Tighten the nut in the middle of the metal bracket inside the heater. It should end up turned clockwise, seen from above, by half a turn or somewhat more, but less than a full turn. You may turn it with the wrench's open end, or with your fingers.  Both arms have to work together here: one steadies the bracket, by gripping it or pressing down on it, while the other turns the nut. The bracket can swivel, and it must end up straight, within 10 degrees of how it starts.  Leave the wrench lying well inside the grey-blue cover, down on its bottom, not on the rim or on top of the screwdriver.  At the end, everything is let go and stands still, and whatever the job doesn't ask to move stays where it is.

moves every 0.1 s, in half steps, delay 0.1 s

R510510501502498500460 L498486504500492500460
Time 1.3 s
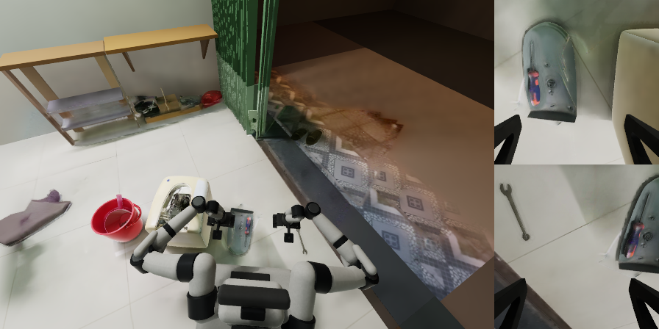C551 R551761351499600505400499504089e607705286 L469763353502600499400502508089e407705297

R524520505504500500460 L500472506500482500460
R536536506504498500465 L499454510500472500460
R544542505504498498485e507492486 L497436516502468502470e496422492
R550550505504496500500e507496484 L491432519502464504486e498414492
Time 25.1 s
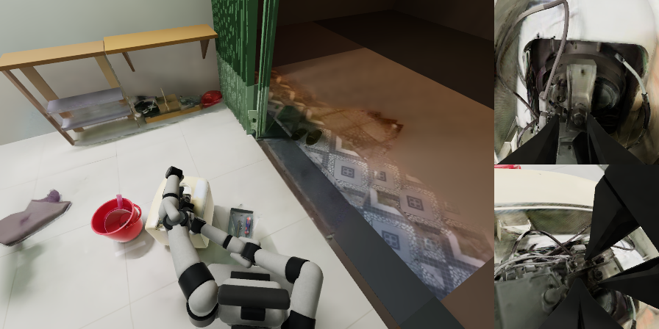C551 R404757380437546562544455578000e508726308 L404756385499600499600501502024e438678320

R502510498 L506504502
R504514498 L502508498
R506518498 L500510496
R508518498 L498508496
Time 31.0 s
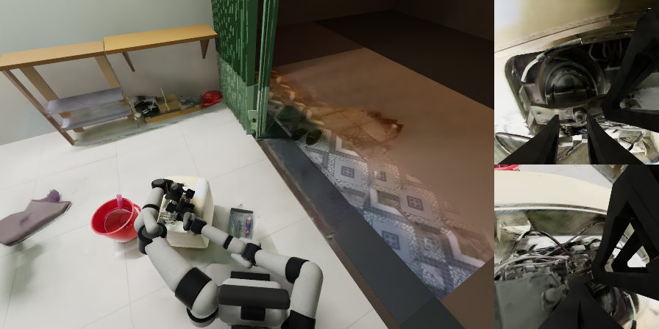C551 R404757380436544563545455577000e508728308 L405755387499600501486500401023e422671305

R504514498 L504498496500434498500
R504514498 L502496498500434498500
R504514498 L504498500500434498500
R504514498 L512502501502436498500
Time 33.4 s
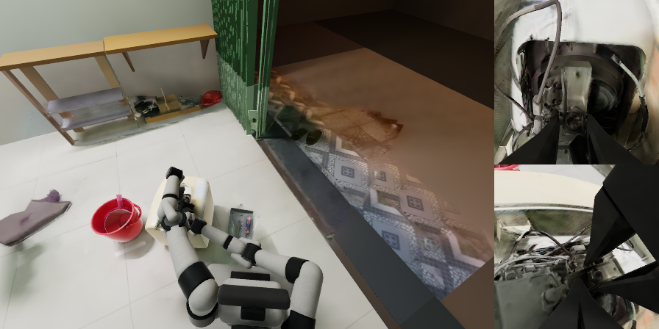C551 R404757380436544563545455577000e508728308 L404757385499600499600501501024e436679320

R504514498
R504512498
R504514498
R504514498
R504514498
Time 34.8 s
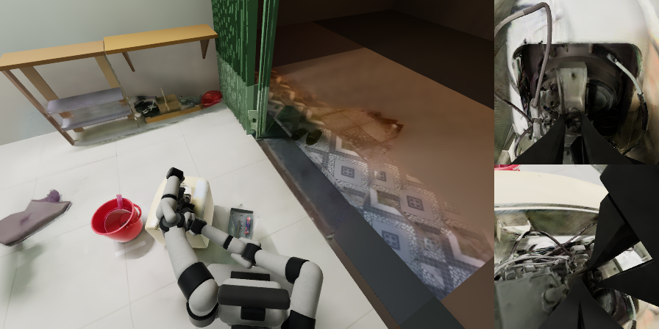C551 R404757380436544563545455577000e508728307 L405757385499600499600501492014e434678318

R504514498 L502498502502552500490
R504514498 L500498502502554500490
R504512498 L500498502500556498490
R504514498 L500496502500556500490
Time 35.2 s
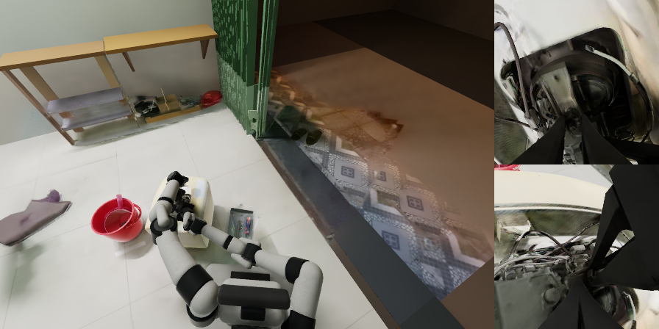C551 R404757380436544563545455577000e508728307 L405757385499600499590500457014e429674312

R504514498 L500496504502556500490
R504512498 L500498502502554500490
R504512498 L500498502500554500490
R504514498 L500498502500556500490
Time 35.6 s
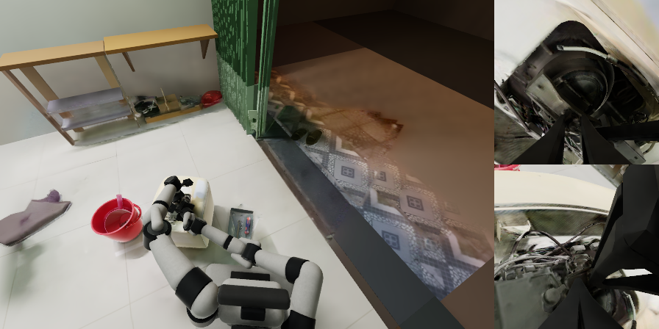C551 R404757380436544563545455577000e508728307 L405757385500600499567499426014e425672307

R504514498 L500498502500556500490
R504514498 L500498502502554502490
R504514498 L498500500502554502490
R504514498 L500498502502556502490
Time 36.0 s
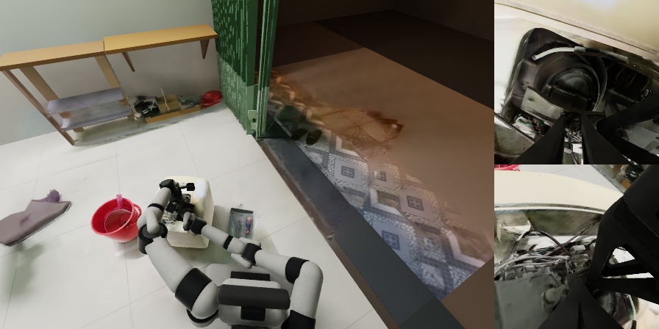C551 R404757380436544563545455577000e508728307 L405757385500600499534499406014e423671305

R504514498 L498500500500552500490
R504514498 L498500502500548500490
R504514498 L498496504500542500490
R504514498 L498496502500540500490e490512501
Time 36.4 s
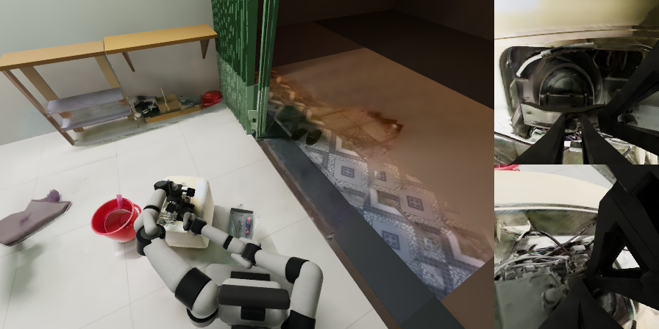C551 R404757380436544563545455577000e508728307 L405757385500600499497499400014e421672304

R504514498 L498496504502532500490e490512501
R504514498 L498500502502526500490
R504514498 L498500502500514502490
R504514498
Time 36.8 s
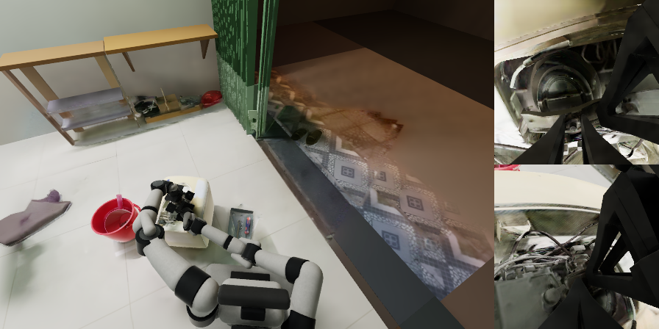C551 R404757380436544563545455577000e508728307 L405757385500600499477499403014e420673304

R504514498
R504514498
R504514498
R504512498
R504514498
R504514498
R504514498 L498500502502502500514
R504514498 L500500504502502500511
R504514498 L498498502500500502510
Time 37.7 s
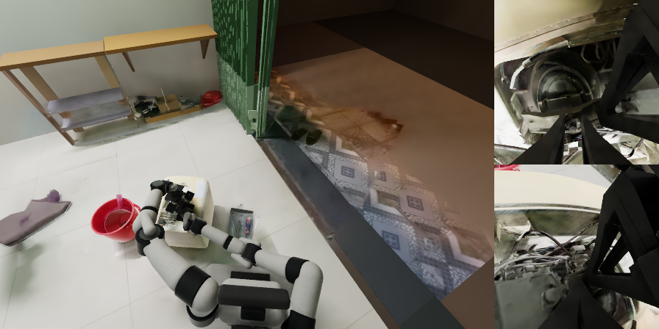C551 R404757380436544563545455577000e508728307 L405757385500600500475500403018e420674304

R504514498
R504514498
R504514498
R504514498 L498490500500498500500
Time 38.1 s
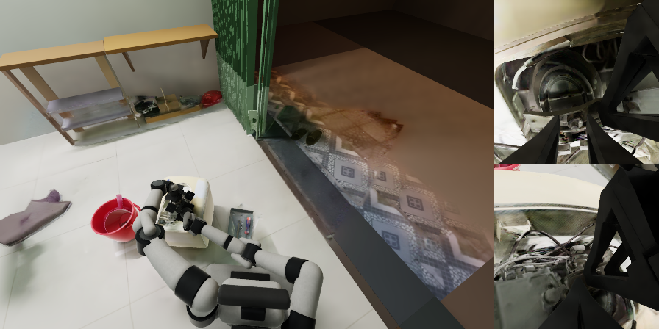C551 R404757380436544563545455577000e508728307 L405757385499600500475500403023e420673304

R504512498 L496478500500494500500
R500502498 L492464502500488500500
R496492498 L490454505502486498500
R498482498 L482444505502482498500
R496472498 L476442505500480498500
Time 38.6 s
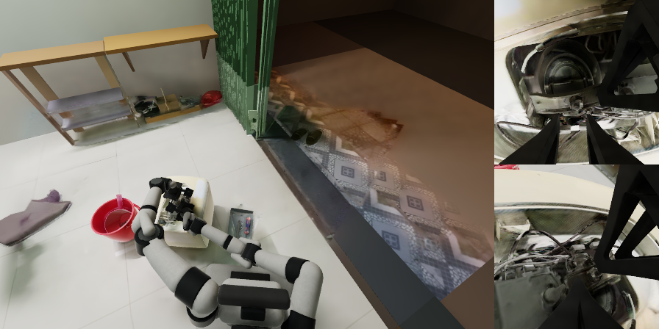C551 R404757380437545563545455577000e508727308 L404751386499600499482499402023e421671303

R496468498 L476446507502480498500
R492470498 L484464505502486500500
R494454496 L482456505500484498500
R496440494 L472438508500476498500
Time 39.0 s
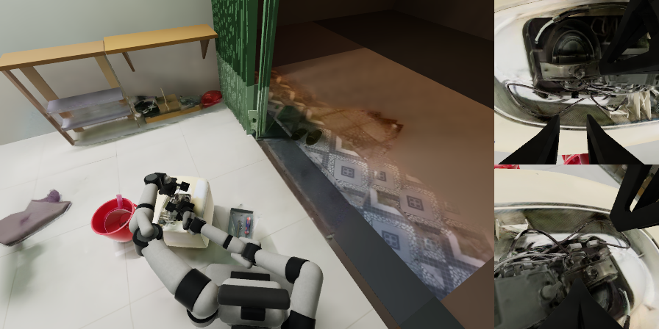C551 R405756380438547563544455578000e508727308 L399743387498600499493499400023e421669303

R494446496 L480450509502482498500
R492470498 L502480506
R492484496 L512500503
R492484496 L508504500
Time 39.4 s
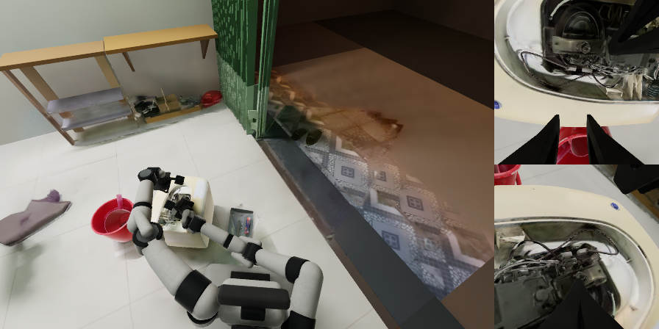C551 R406750380438546563544455577000e509727308 L395734389498600501503501400023e422667303

R492484496 L506504498
R492484496 L506502498
R494488498 L504502498
R496492500
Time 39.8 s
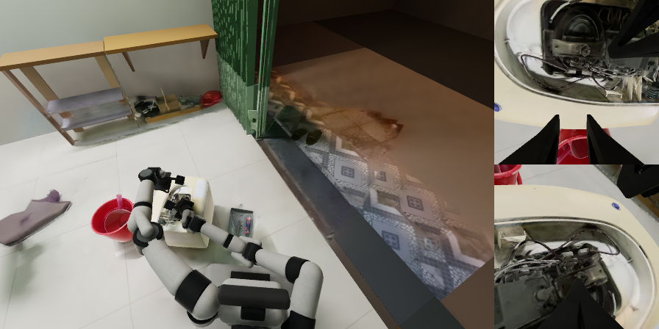C551 R406750379437547562544455578000e509727308 L396734389499600501503501400023e422667303

R498494500
R498496500
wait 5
R510486491498500500540
R519472485498500500540
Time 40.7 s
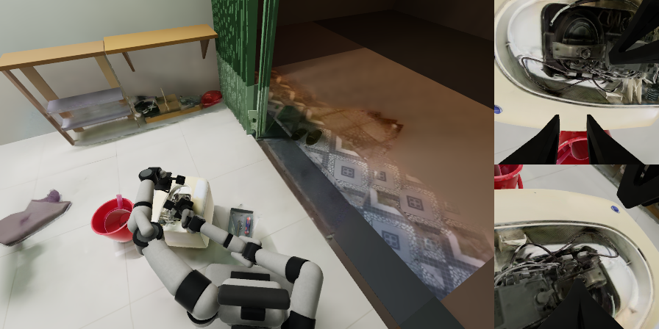C551 R405749379437547562544455578004e510727308 L396734389499600501502501400023e422667303

R531450474502500500540
R542452470502500498521
R542456470500500498508
R539458474
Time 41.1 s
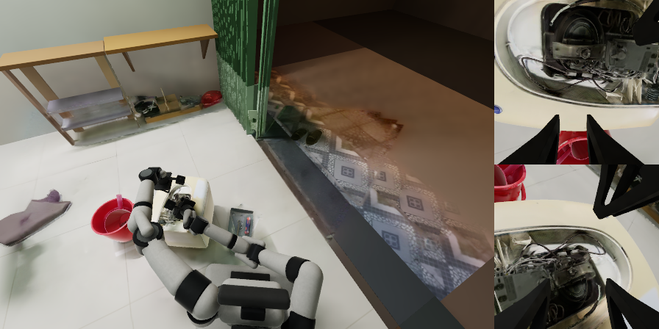C551 R411738374436546562544456578048e514731309 L396734389499600501503501400023e422667303

R523478485
R510496495
R504510500
R502508500
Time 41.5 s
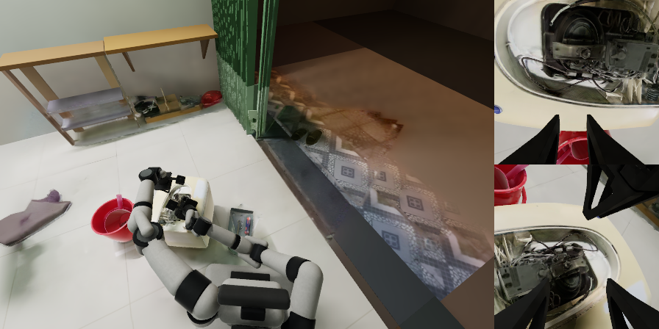C551 R415733371436546562544456578049e517732309 L396734389499600501503501400023e422667303

R502506500
R502506500
R502504500
hold
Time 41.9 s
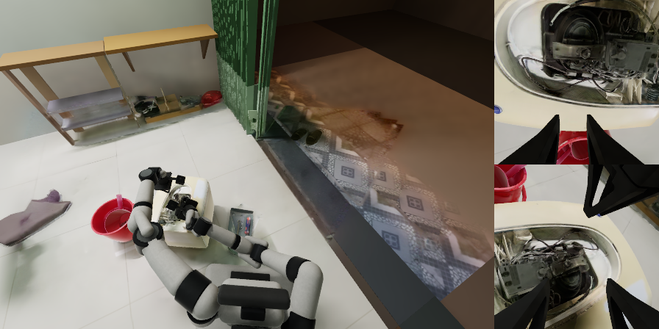C551 R415733371437546562544455578049e517732309 L396734389499600501503501400023e422667303

hold
hold
hold
hold
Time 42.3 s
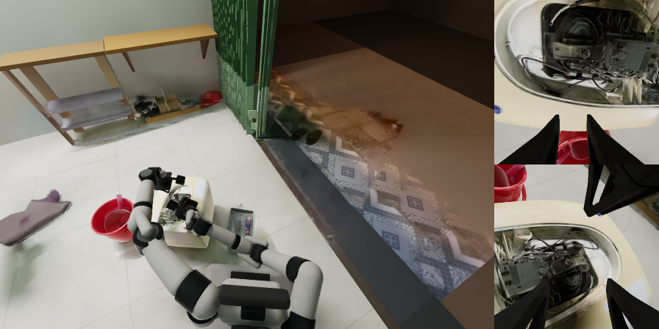C551 R415734371437546562544455578049e517732309 L396734389499600501503501400023e422667303

hold
hold
hold
hold
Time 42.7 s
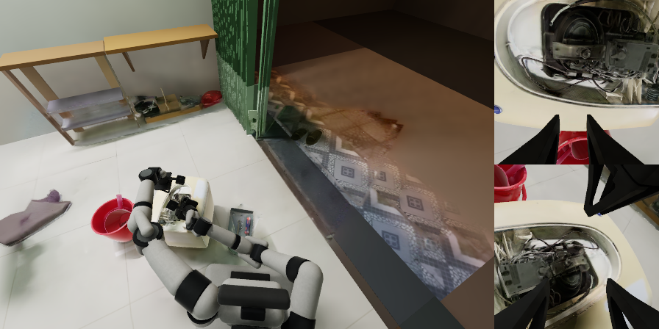C551 R415734371437546562544455578049e517732309 L396734389499600501503501400023e422667303

hold
hold
hold
hold
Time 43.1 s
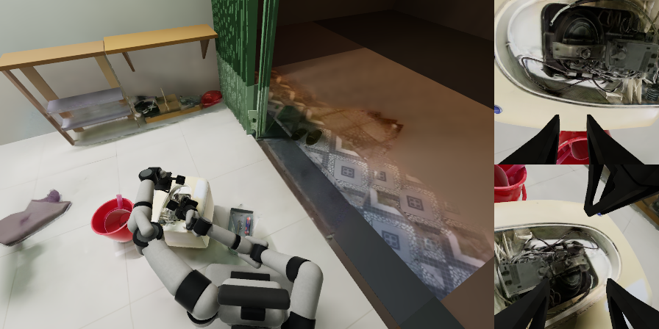C551 R415734371437546562544455578049e517732309 L396734389499600501503501400023e422667303

done
